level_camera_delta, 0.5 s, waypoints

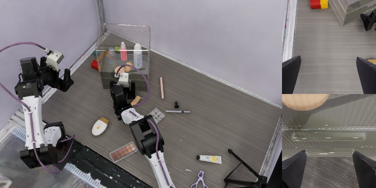R -87 1161 798, 8 27 96, 100 -1 -8, 74. L -342 940 701, 44 50 75, 86 1 -51, 89. Camera 1215, 0 84 54, 100 0 0

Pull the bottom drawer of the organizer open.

R500500450499499501483 L500500500499500499499
